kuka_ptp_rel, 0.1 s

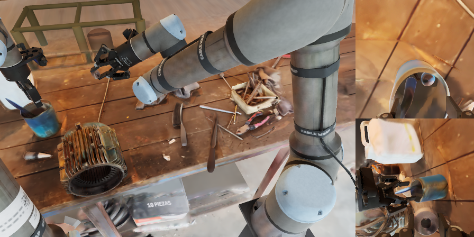R joints -55 -113 -109 6 124 67, 560 62 248, 23 83 -50, -13 -48 -87, 34. L joints -81 -109 -96 -65 90 68, 605 305 146, 0 0 -100, -87 -50 1, 61. Camera -127 -3 715, 64 -21 -74, -30 -95 0

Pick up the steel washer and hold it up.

R: PTP_REL {A1 0.06, A2 0.04, A3 0.00, A4 -0.03, A5 -0.05, A6 0.04}
R: GRIP(0.5)
L: GRIP(60.4)
